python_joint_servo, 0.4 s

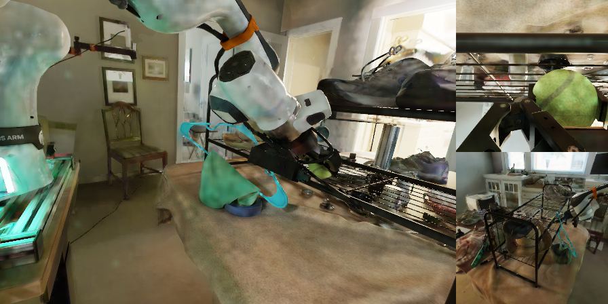R joints 98 -62 -117 -119 25 199 -87, 666 -292 165, 80 4 -59, -5 100 0, 58. Camera 200 -659 316, 46 86 -23, 89 -45 7
arm.servo_j([1.713, -1.089, -2.042, -2.071, 0.431, 3.475, -1.525])
arm.gripper.move(0.058)

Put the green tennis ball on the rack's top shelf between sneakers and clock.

arm.servo_j([1.664, -1.035, -2.009, -2.128, 0.455, 3.467, -1.511])
arm.gripper.move(0.019)
